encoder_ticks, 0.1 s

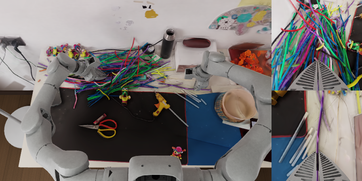R joints 39 -46 -120 -84 28 -36 51, 529 -289 7, 0 0 -100, 100 -10 0, 3. L joints 5 51 52 -70 -16 23 -62, 602 236 30, 21 -49 -84, -92 -39 0, 0. Camera -15 40 1256, 39 1 -92, 0 -100 -1
2497,1520,684,1088,2364,1642,2632,3,2107,2629,2643,1252,1866,2309,1347,0

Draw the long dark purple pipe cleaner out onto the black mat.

2524,1508,680,1064,2361,1628,2648,0,2107,2627,2645,1255,1867,2309,1346,0
